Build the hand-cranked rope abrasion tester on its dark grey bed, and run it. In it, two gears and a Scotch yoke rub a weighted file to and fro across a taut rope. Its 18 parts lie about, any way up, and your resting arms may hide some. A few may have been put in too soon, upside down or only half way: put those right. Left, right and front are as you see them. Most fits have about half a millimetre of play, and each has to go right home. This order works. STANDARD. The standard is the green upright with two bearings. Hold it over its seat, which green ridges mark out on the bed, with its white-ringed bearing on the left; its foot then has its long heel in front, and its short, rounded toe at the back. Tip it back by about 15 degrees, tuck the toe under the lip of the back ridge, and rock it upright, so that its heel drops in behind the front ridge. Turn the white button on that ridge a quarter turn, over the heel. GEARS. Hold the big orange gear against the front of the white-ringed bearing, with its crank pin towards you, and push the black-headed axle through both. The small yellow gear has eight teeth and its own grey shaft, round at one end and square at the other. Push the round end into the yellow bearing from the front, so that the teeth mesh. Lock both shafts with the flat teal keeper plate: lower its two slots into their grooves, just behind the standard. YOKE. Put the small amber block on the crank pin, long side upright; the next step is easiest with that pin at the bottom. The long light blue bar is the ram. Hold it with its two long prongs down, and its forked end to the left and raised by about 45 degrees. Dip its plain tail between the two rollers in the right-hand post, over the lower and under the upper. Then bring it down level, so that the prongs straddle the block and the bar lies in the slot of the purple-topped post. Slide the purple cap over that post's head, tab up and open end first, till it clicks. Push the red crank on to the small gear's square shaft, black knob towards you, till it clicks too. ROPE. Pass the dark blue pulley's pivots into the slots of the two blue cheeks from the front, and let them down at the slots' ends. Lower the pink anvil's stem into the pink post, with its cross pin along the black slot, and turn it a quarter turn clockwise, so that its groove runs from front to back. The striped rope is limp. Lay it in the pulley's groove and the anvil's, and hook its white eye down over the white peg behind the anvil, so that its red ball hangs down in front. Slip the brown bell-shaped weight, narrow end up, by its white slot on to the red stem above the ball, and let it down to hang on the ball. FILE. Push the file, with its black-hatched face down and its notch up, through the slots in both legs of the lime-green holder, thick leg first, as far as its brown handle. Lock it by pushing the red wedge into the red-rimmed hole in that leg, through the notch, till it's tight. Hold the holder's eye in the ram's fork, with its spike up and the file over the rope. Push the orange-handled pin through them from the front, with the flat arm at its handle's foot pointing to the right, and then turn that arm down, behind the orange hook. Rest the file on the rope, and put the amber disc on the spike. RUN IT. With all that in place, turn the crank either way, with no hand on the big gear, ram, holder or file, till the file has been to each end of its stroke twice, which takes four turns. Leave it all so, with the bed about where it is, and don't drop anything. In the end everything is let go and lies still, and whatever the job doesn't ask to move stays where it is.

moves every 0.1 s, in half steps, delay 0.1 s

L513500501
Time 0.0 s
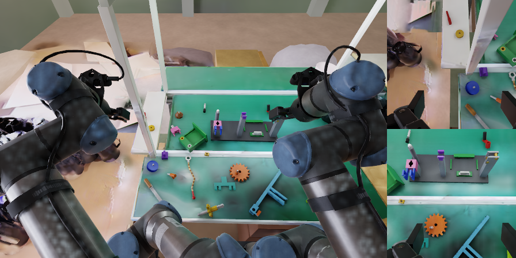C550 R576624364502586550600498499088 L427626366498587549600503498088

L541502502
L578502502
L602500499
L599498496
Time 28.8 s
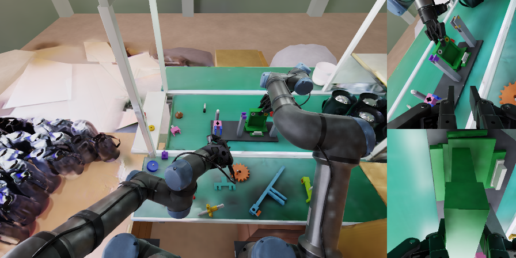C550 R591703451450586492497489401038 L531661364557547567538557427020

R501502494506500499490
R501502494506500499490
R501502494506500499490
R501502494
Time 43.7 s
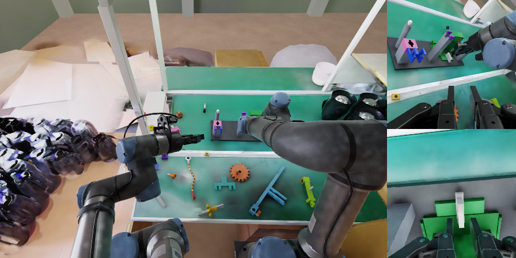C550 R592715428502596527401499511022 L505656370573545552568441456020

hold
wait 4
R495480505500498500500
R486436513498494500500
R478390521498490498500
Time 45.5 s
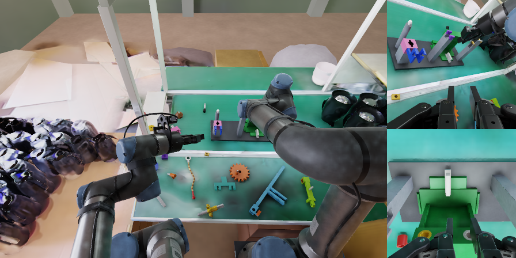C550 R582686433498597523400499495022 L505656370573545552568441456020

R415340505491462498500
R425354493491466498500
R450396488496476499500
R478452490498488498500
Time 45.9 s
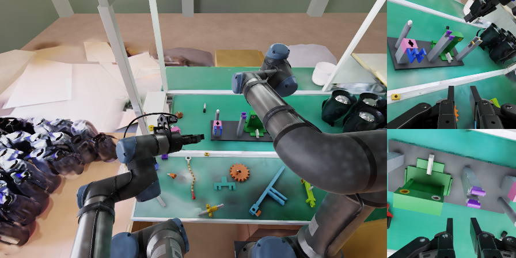C550 R570664433496598518403500477022 L505656370573545552568441456020

R495488497
hold
hold
hold
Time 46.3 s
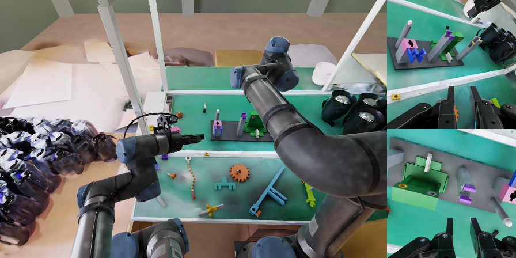C550 R570663433496598518403500475022 L505656370573545551568441456020

L502504500496500501500
L509514502488500502500
L519528504477498505500
L530544506467496509500
L538560504458496515500
L546572505453494520500
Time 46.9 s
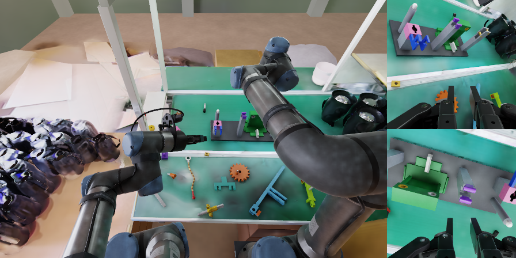C550 R570663432496598517403500475022 L510665371568561541573438471020

L554584503450492525500
L563594499451488531500
L569600496455486538500
L576604492460482545500
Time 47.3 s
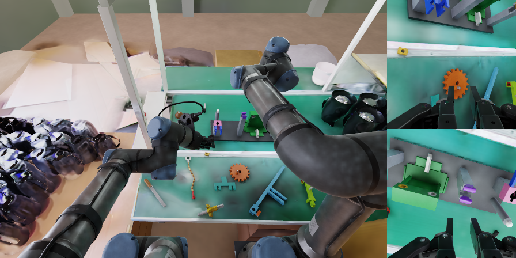C550 R570663433496598517403500475022 L520679371554580526584446492020

L580602489469482547500
L583600487480482549500
L584592482489482547500
L585584478497484546500
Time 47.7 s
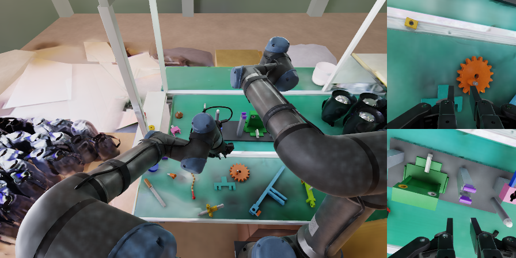C550 R570663433496598517403500475022 L534697369524596517596474509020

L581574475504486540500
L575562476509488533500
L565550476512490526500
L551536481510494518500
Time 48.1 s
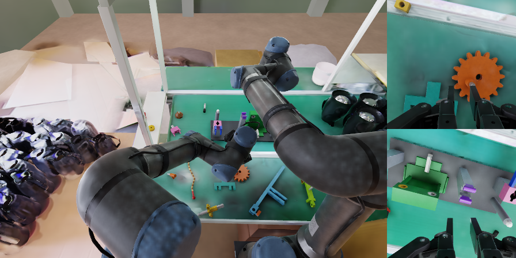C550 R570663433496598517403500475022 L549710364499597523598497517020

L532524485507498513500
L515512493503500505500
L504504497
hold
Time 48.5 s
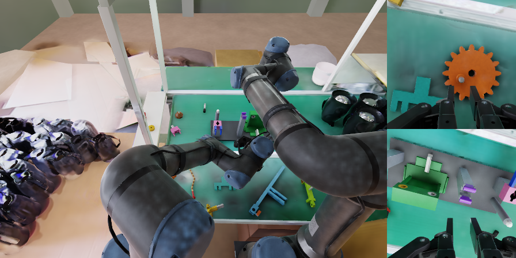C550 R570663433496598517403500475022 L552712363495597526598500518020

hold
hold
L501512504500500500516
L501524506500500500516
L500534508500500500515
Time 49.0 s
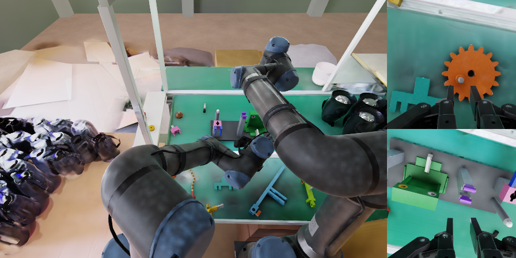C550 R570663433496598517403500475022 L552713363495597526598500517034

L500534508
L498534511
L500530508500500502500
L498530509
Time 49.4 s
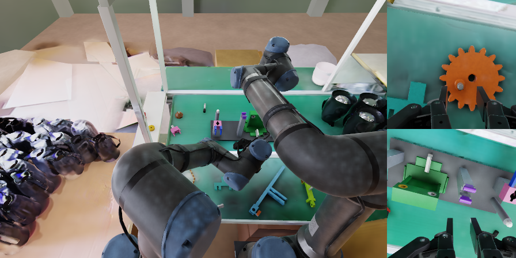C550 R570663433496598517403500475022 L552719365495597526598500517037

L497530507
L500530508
L497528507
L497524507
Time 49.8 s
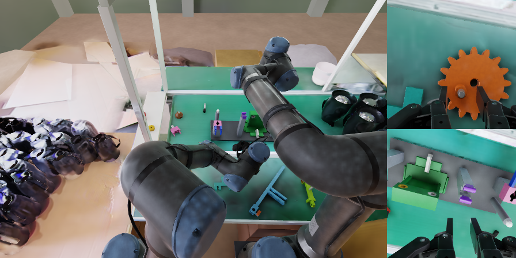C550 R570663433496598517403500475022 L552724366495596526598501517037

L497520505
L498512502500500500464
L498506500500500500464
L500502500500500500465
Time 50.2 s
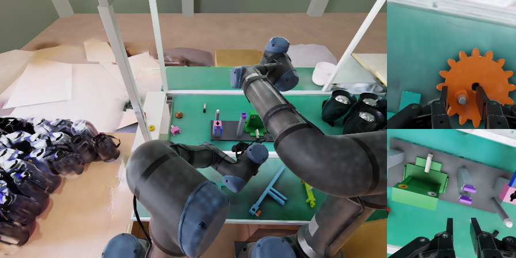C550 R570663433496598517403500475022 L552726367495596526598501517019

L500500500500500500481
L500500500498498500484
L500500500498498500484
L500500500500500500484
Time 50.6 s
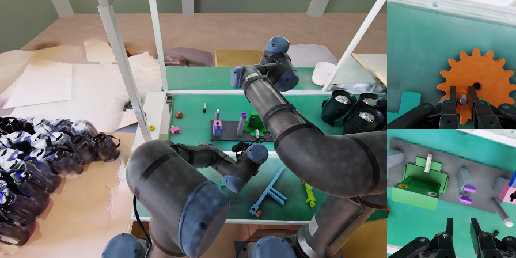C550 R570663433496598517403500475022 L552726366494597525598501518016

hold
hold
hold
hold
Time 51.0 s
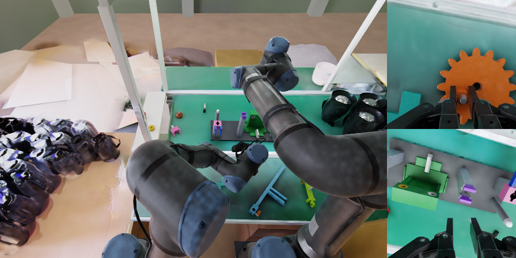C550 R570663433496598517403500475022 L552726367495596526598501517016

L500484500
L500468500
L500454502
L503450504
L502466502
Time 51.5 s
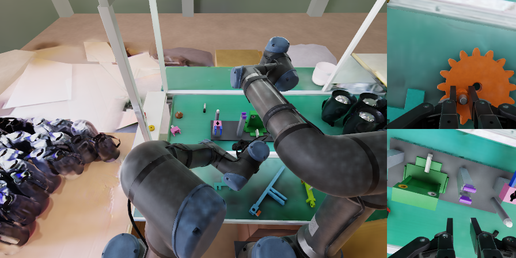C550 R570663433496598517403500475022 L551721366494597526598501517016

L500482502
L500496502
L500496502
L500496502
L500496502
hold
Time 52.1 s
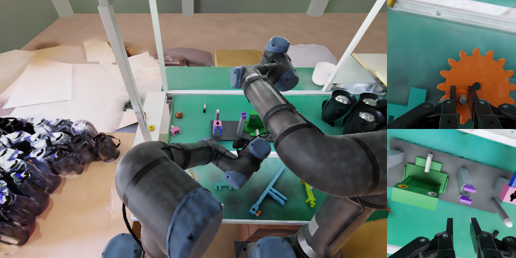C550 R570663433496598517403500475022 L552719367495596526598501517016

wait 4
L502500502
L506500507503496495490
L511500514508494490490
L517500523513490485490
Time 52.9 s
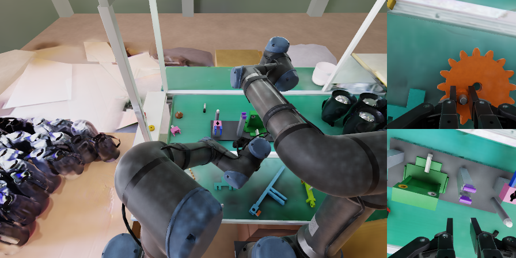C550 R570663433496598518403500475022 L552718368497596528598498519016

L520498528516488480490
L521496532519484476490
L521492534523484473490
L521486534524484470490
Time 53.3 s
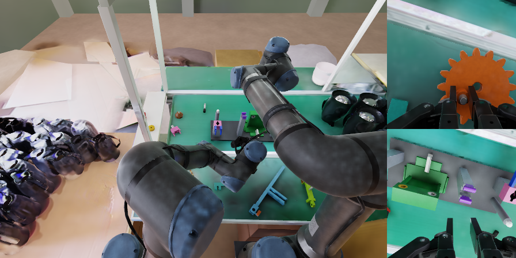C550 R570663433496598518403500475022 L557716375509590542594478527016

L522478536526482466490
L517470533525482464490
L514466530525482462490
L509460523525484462490
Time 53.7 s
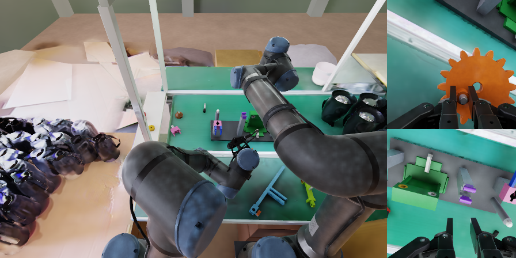C550 R570663433496598518403500475022 L560710380521580556585456530016

L506456519524484460490
L500452512524484460490
L498452509523486463490
L493454504519488465490
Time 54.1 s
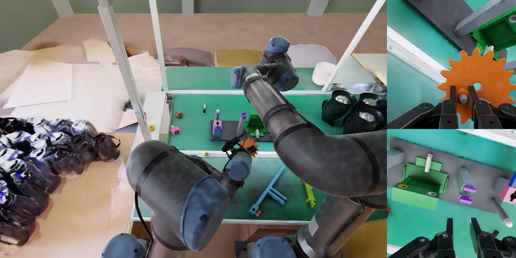C550 R570663433496598518403500475022 L560701383533563570567432529016

L492456500518490470490
L489460496515492472490
L491468494512494477490
L493476495508496482490
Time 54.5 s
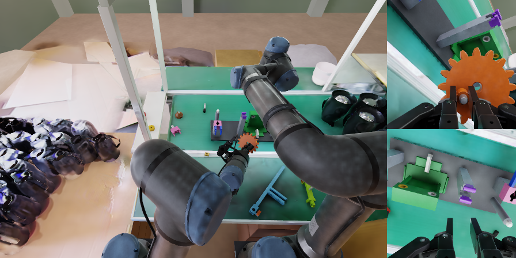C550 R570663433496598518403500475022 L559693383539548578552418524016

L495488497506498489490
hold
hold
L502504500
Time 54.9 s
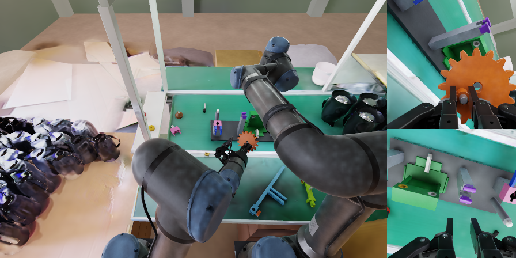C550 R570663433496598518403500475022 L558691383541544580548415522016

L502504500
hold
hold
hold
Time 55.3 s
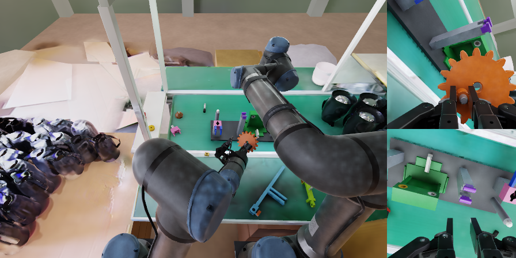C550 R570663432496598517403500475022 L558691383541544580548415523016

R501504494498498502500
R501514475493490508500
R502530449487478515500
R501540424480468523500
R497542407479462529500
R493538397481460535500
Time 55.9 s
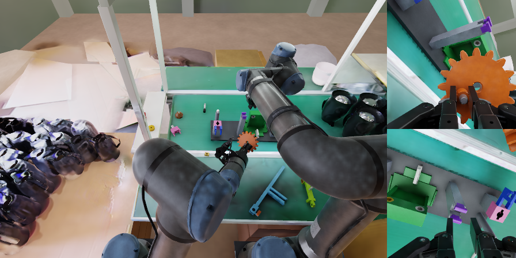C550 R569669421481598505410485460022 L558691383541544580548415523016

R490530394484460540500
R487520399487464546500
R485510409493468544500
R486504425498476541500
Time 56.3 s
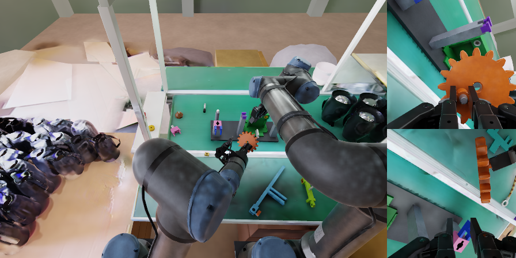C550 R567674403456589489429459443022 L558691383541544580548415523016

R489498445501482533500
R495498466500490520500
R497496484502496508500
R501500494
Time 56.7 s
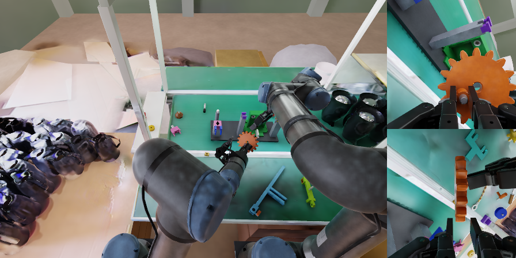C550 R565674396445582486441449437022 L558691383541544580548415523016

hold
hold
hold
hold
R496506499500500500514
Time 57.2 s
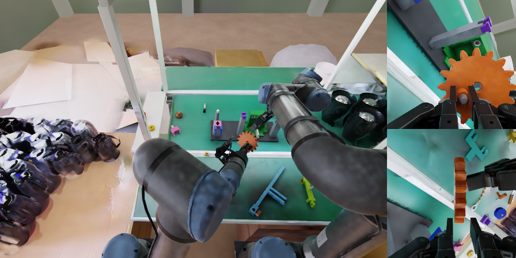C550 R565674395445582486441450437022 L558691383541544580548415523016

R491514498500500500514
R487518497500500500514
R487518497
R489516496
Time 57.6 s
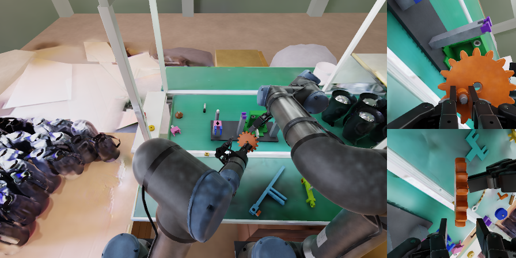C550 R564676395445582486441450437036 L558691383541544580548415523016

R489514498
R491512498
R491510498
R493510497
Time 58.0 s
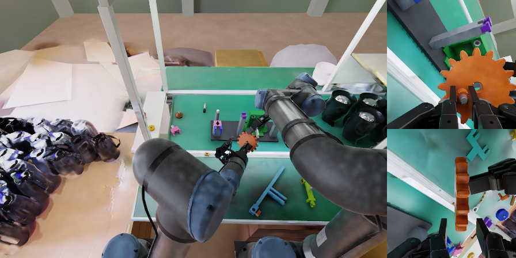C550 R562679394445582486441450437036 L558691383541544580548415523016

R492508500
R494508499
R494508499
R493508497
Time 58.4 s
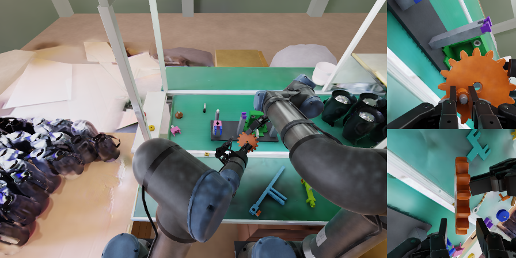C550 R562680394445582486441450437036 L558691383541544580548415523016

R494506499
R494508499
R496506499
R494506499
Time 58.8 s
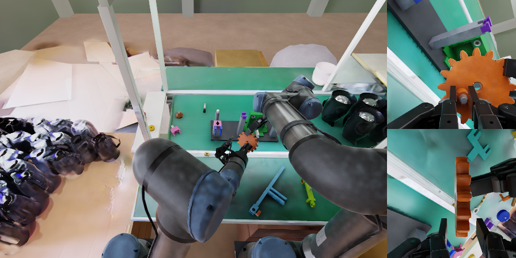C550 R561681394445582487441450437036 L558691383541544580548415523016

R496506499
R496504499
R496506499
R496506499
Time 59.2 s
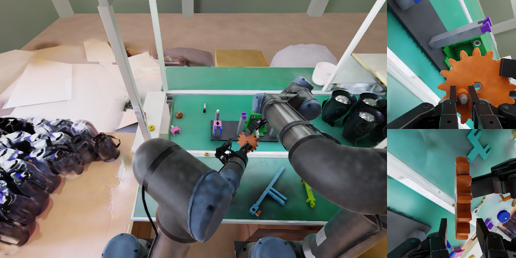C550 R560682394445582486441450437036 L558691383541544580548415523016

R494506499
R496506499
R494506499
R496506499
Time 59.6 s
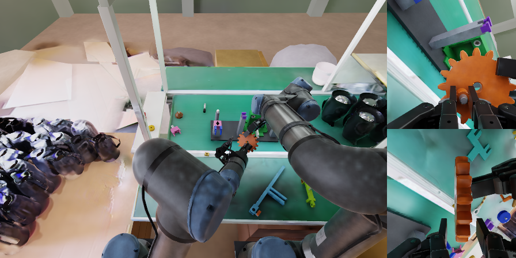C550 R560683394445582487441450437036 L558691383541544580548415523016

R496504499
R498502500500500502464
R498502500500500502464
R500502500500500500464
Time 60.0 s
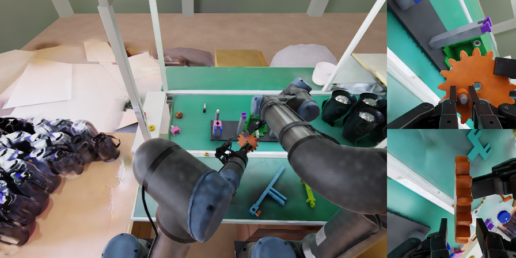C550 R559683394444582487441449437021 L558691383541544580548415523016

R500502500500500500479
R500502500500500500485
R500500500500500500485
R500500500500500500485
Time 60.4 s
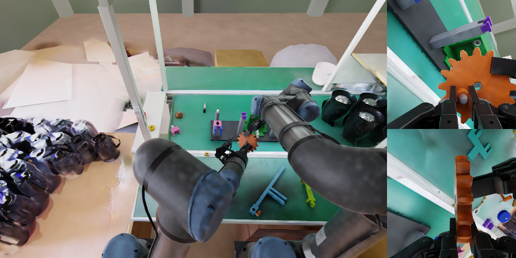C550 R559683394444582487441450437015 L558692382541545580548415523016

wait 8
L500500500500500500514
L500500500500500500511
L500500500500500500511
hold
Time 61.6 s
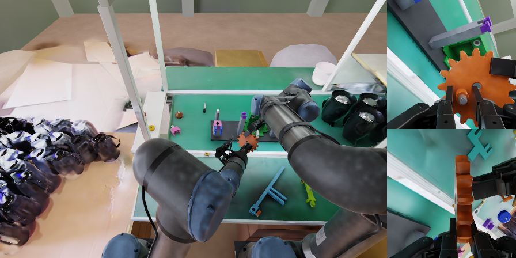C550 R559683394444582487441450437015 L558691382541544580548415523028

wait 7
L494494491
L490488480
L487486476
L488488474
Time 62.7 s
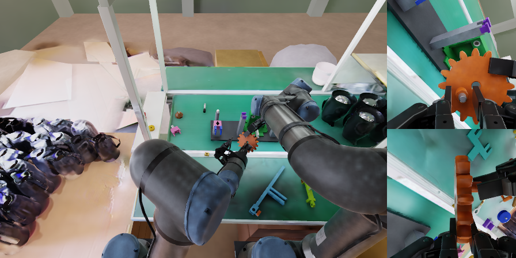C550 R559683394444582487441450437015 L557690380541544580548415523027

L488488474
L488486470
L488486472
L492490481
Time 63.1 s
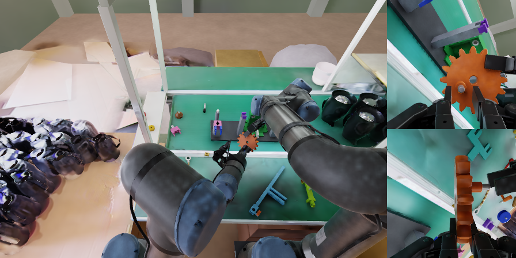C550 R559683394444582487441450437015 L554687376541544580548415523027

L492482479
L489474478
L488448472
L488432474
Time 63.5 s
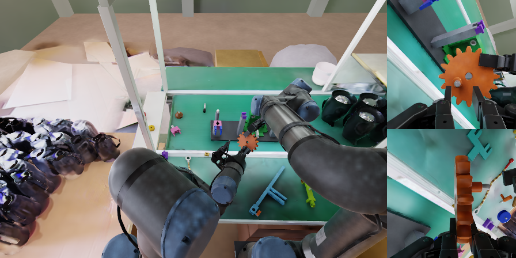C550 R559683394444582487441450437015 L553683372541545580548415523027

L494448483
L496478491
hold
hold
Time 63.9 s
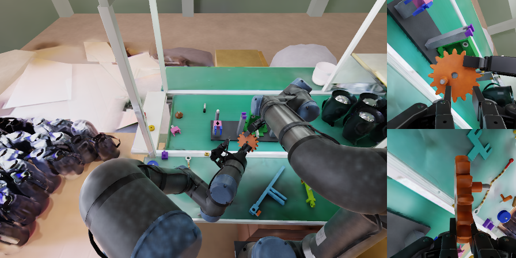C550 R559683394444582487441450437015 L552676371540545580549416522027

hold
L499502506501500504500
L496504527502502510500
L490504559504504520500
L481508594506506527500
L472508620509508535500
L458510640510512539500
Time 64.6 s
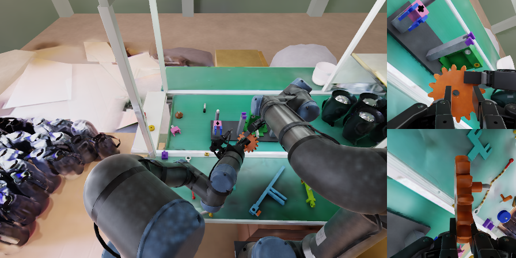C550 R559683394444582487441450437015 L548677388535548580564425517027

L444510653509514543500
L431510658507514545500
L419510660507514545500
L410510654507514543500
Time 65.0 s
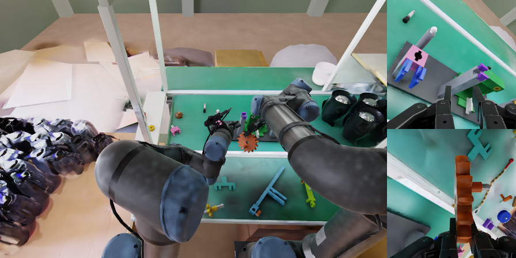C550 R559683394444582487441450437015 L535678416529552580583445507027

L405508642506514540500
L407508624505512536500
L415506604504512530500
L432506577503510524500
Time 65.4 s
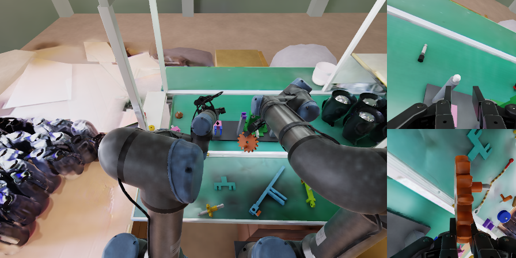C550 R559683394444582487441450437015 L521679435524555580592462499027

L457504548501506514500
L480504521499502506500
L495502505
hold
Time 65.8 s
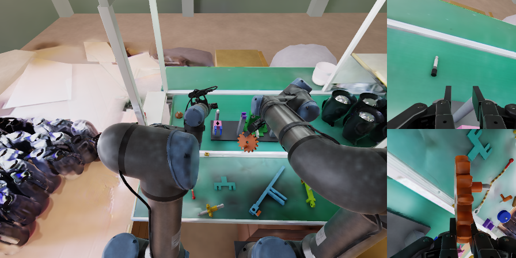C550 R559683394444582487441450437015 L515680441522556580595468496027

hold
hold
L497518517501502506500
L493566555502508520500
L484630599503516536500
